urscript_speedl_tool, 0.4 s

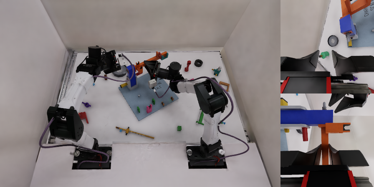R 21 754 634, -96 0 29, 0 -100 0, 24. L -161 706 612, 48 54 69, 31 63 -71, 50. Camera 950, -1 87 50, 100 1 0

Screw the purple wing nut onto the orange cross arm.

speedl(in_tool([0.000, -0.001, 0.000, 0.00, 0.00, 0.00]), a=5) # right
rq_move(255) # right
speedl(in_tool([-0.080, 0.013, -0.024, -0.03, -0.28, -0.69]), a=5) # left
rq_move(116) # left
